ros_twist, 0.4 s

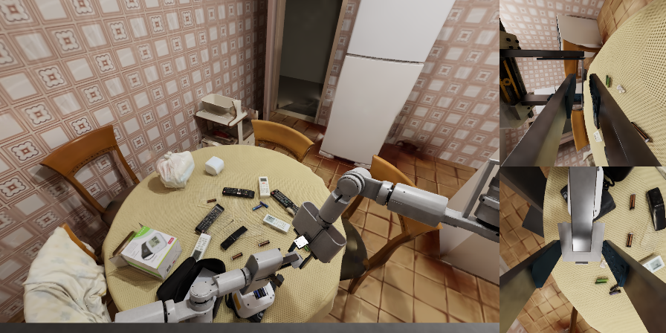R 394 -158 174, -14 31 -94, 89 46 2, 53. L 387 -142 168, 42 -84 -34, -14 31 -94, 18. Base. Camera 56 -1 879, 75 0 -66, 0 -100 0

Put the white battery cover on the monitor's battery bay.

right_twist: {linear: {x: 0.000, y: 0.000, z: 0.000}, angular: {x: 0.00, y: 0.00, z: 0.00}}
right_gripper: {position: 0.043}
left_twist: {linear: {x: -0.036, y: 0.062, z: 0.048}, angular: {x: -0.01, y: 0.00, z: -0.01}}
left_gripper: {position: 0.018}
cmd_vel: {linear: {x: 0.000, y: 0.000}, angular: {z: 0.000}}
